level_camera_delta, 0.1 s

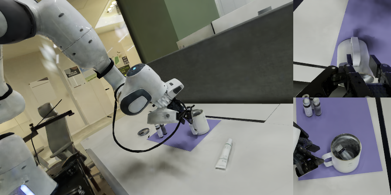R 67 302 676, 33 87 38, -76 0 65, 35. Camera 407, -8 19 98, 92 39 0

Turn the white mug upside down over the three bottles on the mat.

R505516506500500500501
